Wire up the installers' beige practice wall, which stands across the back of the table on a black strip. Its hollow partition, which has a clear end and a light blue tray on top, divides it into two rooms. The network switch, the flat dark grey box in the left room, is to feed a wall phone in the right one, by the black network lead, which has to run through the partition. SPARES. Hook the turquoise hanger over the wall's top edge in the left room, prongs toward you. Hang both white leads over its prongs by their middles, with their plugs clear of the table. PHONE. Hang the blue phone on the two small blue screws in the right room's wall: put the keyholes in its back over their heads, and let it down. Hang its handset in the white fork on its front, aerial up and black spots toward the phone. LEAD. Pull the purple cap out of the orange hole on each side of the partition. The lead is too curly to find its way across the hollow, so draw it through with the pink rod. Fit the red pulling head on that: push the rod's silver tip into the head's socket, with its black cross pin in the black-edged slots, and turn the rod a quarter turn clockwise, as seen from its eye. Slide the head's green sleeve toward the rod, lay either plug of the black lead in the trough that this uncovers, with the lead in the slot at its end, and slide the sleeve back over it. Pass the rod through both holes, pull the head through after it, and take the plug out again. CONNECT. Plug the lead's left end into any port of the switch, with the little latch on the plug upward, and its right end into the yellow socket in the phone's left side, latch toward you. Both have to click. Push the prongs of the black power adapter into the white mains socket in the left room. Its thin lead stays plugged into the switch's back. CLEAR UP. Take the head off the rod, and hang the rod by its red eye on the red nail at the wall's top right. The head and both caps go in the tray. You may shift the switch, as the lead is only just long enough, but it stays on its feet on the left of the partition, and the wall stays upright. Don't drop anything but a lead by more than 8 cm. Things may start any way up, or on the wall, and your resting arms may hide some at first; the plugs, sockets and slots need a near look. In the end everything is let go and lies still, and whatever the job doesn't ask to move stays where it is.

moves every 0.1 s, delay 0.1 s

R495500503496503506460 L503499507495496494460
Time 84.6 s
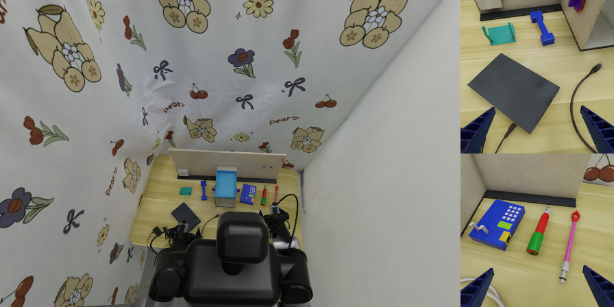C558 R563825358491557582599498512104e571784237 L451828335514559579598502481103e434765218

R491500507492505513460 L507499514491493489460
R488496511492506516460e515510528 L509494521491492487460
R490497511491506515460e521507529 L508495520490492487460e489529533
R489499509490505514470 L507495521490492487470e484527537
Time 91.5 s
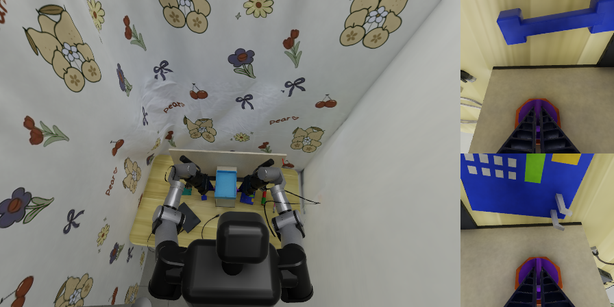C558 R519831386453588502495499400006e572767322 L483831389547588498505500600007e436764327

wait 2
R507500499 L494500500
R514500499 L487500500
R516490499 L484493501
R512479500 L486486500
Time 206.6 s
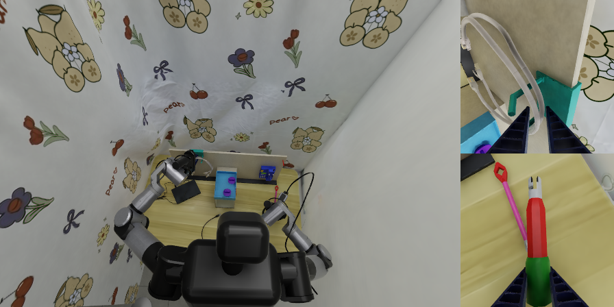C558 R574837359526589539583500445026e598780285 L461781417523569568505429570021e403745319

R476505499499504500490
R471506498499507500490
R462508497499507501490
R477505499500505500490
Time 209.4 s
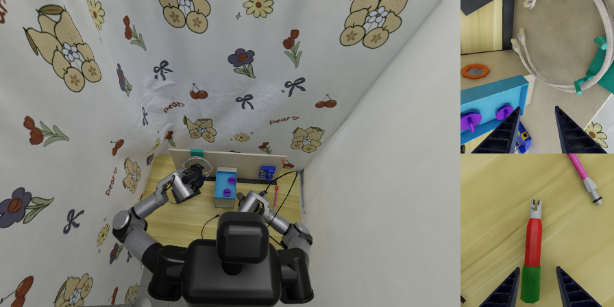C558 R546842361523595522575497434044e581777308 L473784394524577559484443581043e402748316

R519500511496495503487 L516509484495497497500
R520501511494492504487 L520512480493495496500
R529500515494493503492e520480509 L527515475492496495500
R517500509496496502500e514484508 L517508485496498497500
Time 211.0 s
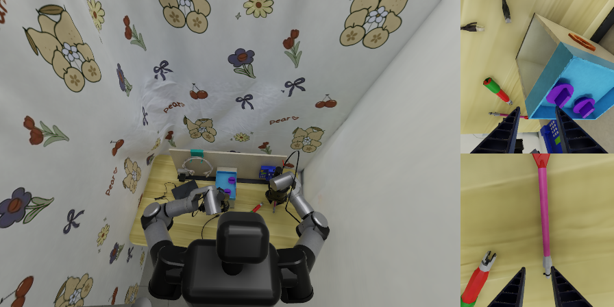C558 R575843370500600498597500475031e596760316 L503805363518593532460477589044e427760327

R505501501 L516512490497497501500e514494508
L521518489496495500500e517495509
L526521487495496500500
L524524491496494498500
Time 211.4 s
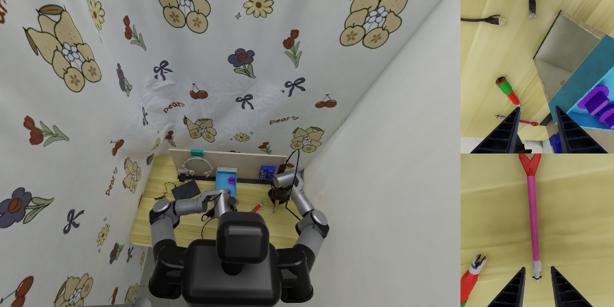C558 R578843371500600496597499476031e595759318 L511811358515595528455482587044e435760330

L524527494497493495500
L522530494497493494500e510512494
L514518496498496497500e506504498
L513518497499497497500
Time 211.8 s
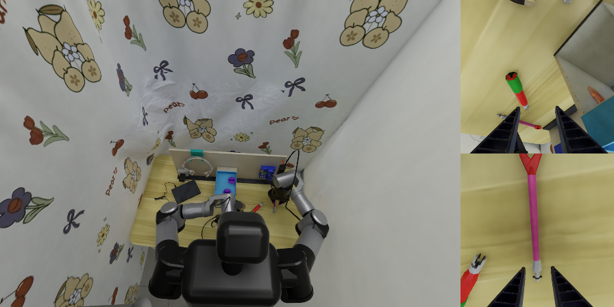C558 R577843371500600496597499477031e595759318 L520821356519595525446488583044e441765328

L520523498499494494500
L521529494498494494500
L514519496499496496500
L511516497499496497500
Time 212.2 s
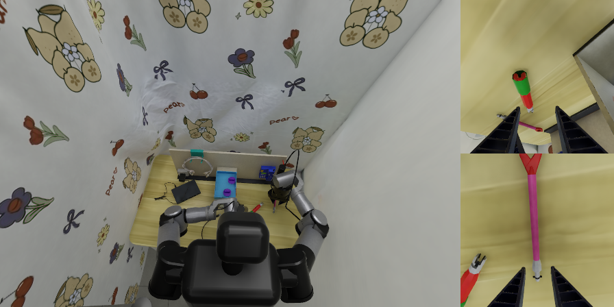C558 R577843371500600495597499477031e595759318 L527830355524594526440493579044e444770325

L512515498499496497500
L512515496498497497500
L509512498499498498500
L507509499499498498500
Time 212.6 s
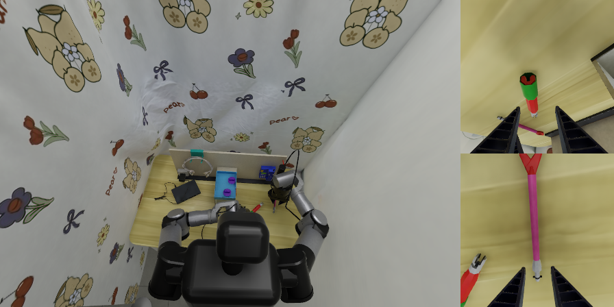C558 R577843371500600495597499477031e595759318 L531835354526593526435497576044e446773322

L506507498
L505506499500498499500
L505505498
L505505498499499499500
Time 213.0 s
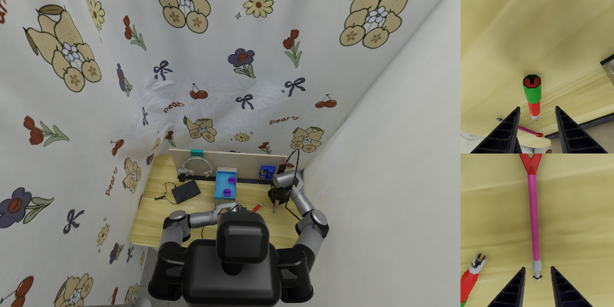C558 R577843371500600495597499477031e595759318 L533838354527592526433498575044e448774321

L505505499
L504505499500499499500
L504503499e500496504
L502502498e499495505
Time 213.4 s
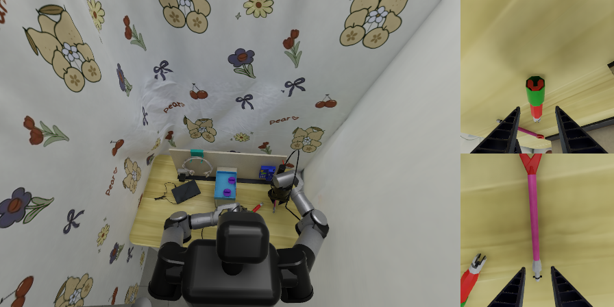C558 R577843371500600495597499477031e595759318 L535840354528592526432500574044e449775320

Re503496501
Re503496501
R503499501
hold
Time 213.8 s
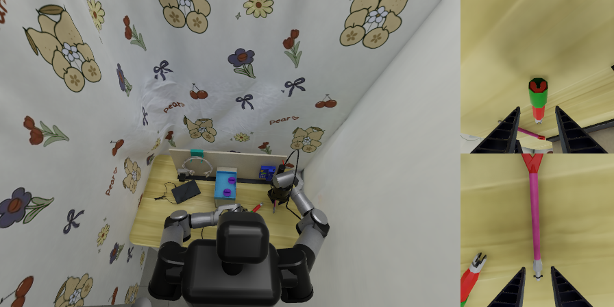C558 R577843371499600495597499477031e595758318 L535840353528592526432500574044e449774321

hold
hold
hold
hold
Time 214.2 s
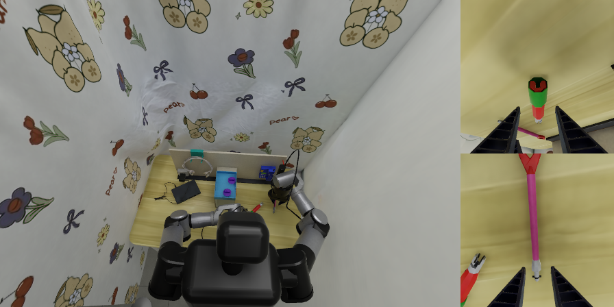C558 R578843371500600495597499477031e595758318 L535840354528592526432500574044e449774321

hold
hold
R500509504 L503507503
R500517507 L504513505
R501517505500499500500 L504513503
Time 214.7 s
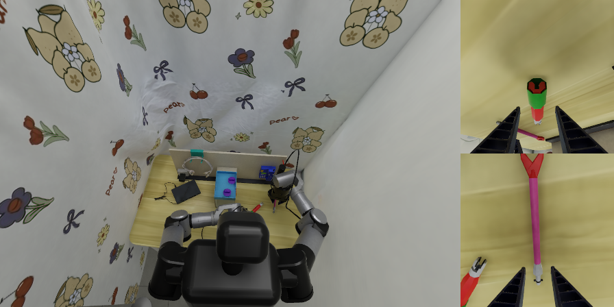C558 R577845372499600496597500477031e594758319 L535842354528592526432500574044e449774321

R502513502 L504511503
R501511500 L504511502
R500510499 L503510502
R501508499 L502509501
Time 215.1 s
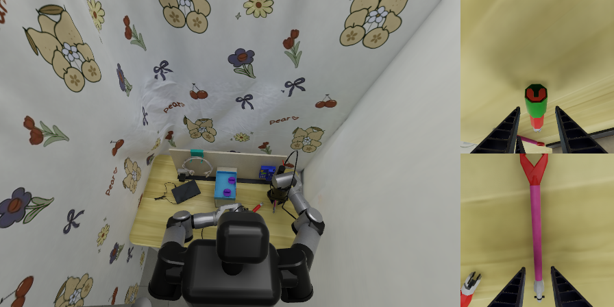C558 R577851373499600496597500477031e591759320 L537846356528592527432500574044e451775320

R501505499 L502505500e501496504
R501502499 L502504499e501495505
L501504502
L501505502
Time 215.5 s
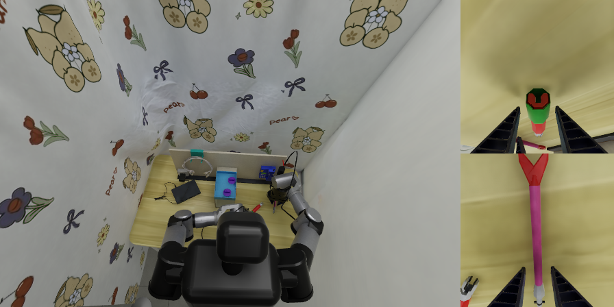C558 R577852373499600496597500477031e590760320 L538849356528592526432500574044e453774321

L502505501
L503504500
L502503499
L502501499
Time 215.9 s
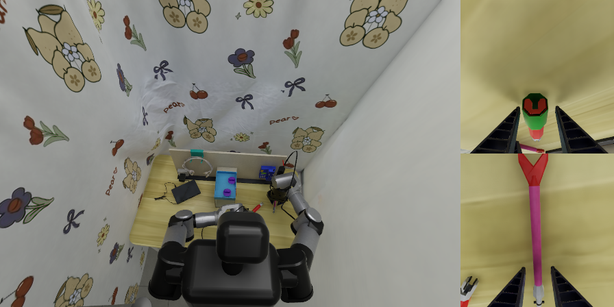C558 R577852373499600496597500477031e590760321 L538850357528592526432500573044e453774321

R500501500499500500470 L501500499499500499460e499497503
R500501500499500500470 L501500499499500499460
R501500500500500500483 L499500501500501500470
R501500499500500500493 L501500500500501500475
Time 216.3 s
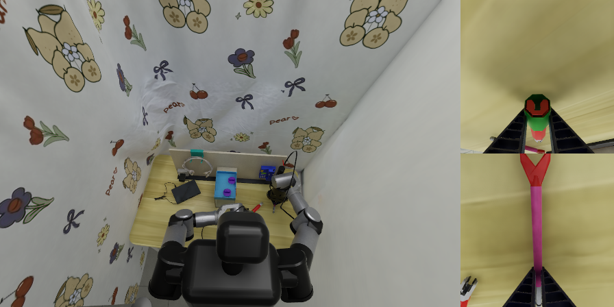C558 R577852373499600495597500478008e589760321 L538851357529592526432501574026e453773322

R501500499500500500493 L501500500500500500475
R501500500500500500493 L500500500500500500475
hold
hold
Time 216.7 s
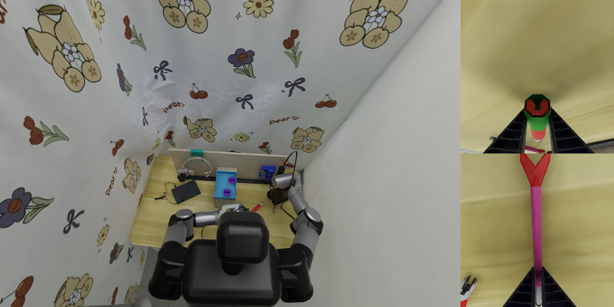C558 R577852373499600496598500478008e590760320 L538851357529592526432501574026e453773322

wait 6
R497499489499500500493 L499485499
R495497478498500500493 L499470499499501500490
R493497477497500501493 L501467501
R492498479495500502493 L496468500499505500490
R492498479492500502493 L491467497496508500490
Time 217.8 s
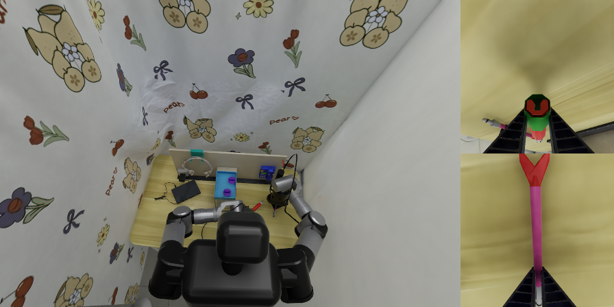C558 R576851365499600492597499477008e594761317 L537841356529593523434501575026e451770325

R493499477491500502493 L490463500496509500490
R495500486494500502493 L494476501498505500490
R495500485494499502493 L494477500498506499490
R494500479491500502493 L489472496495509500490
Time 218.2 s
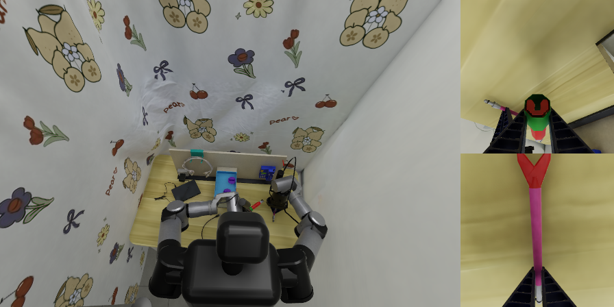C558 R575851358496598482597499477009e594762317 L534829355531594515443506582026e446763330

R492500477490500503493 L487464501495510500490
R495500485493500502493 L493475500497507500490e495494503
R495498486493500501492 L492476500498506500490e496496502
R493497481491500502492 L490472495495509500490
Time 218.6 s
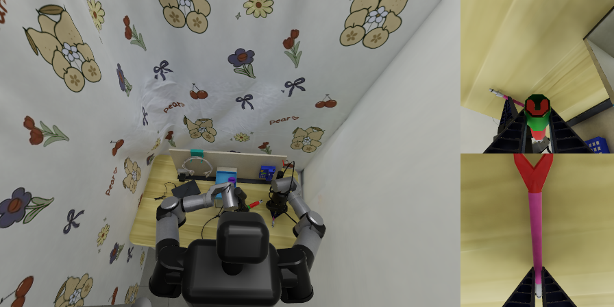C558 R573851350494595471597500477009e592762317 L529818354531595505453510588026e442758332

R492497478491500503492 L487465499495510500490
R495498486494500502492 L491476501497506500490
R490481486e515492497 L486472499499508498490
R484463483e528485492 L478462494498513497490
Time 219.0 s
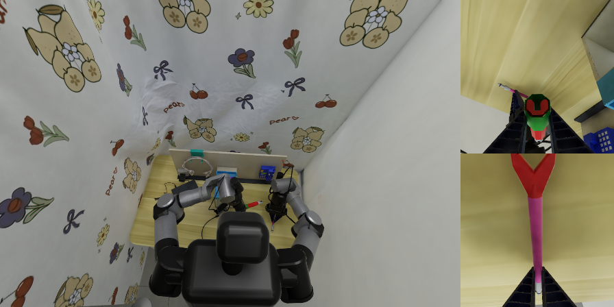C558 R571849343491592461597500476009e592763317 L524807352531595495465516592026e438753334

R483467485501500499493 L475461496501512494490
R480479486502504499493 L477469494504509492490
R481484488502505500493 L479477492504508493490
R478490489503508499493e514491495 L478479494505509492490
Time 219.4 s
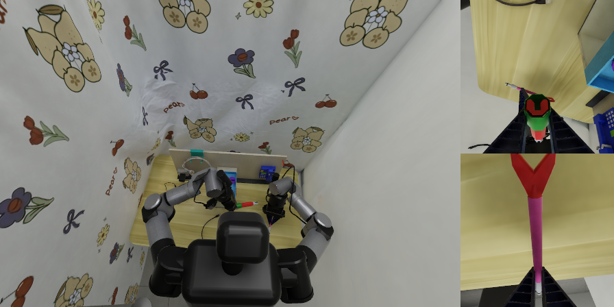C558 R564838338490592463596498471009e600759314 L514793350538592492482516597026e427749333

R473495489504513498493e513492495 L474479495507510490490
R479497491504509499493 L479485497506506493490
R476498490504510499493 L478488499507507493490
R470499488505516497493 L473486500510511491490
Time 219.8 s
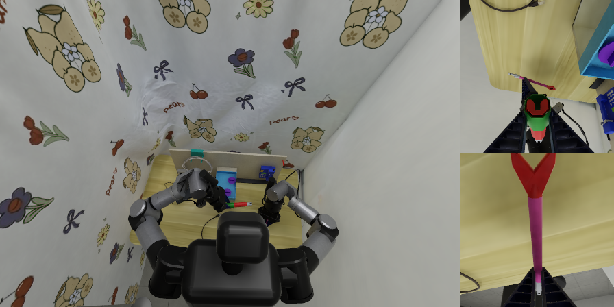C558 R555836334487594469590498456009e604757311 L505786348547588494496508600026e414748327

R478498491503509499493 L480492502506506495490
R479498491503509499493 L481493501506506495490
R472498490505515498493 L474489501510510492490
R465497485505516499493e499506495 L469492504513509492490
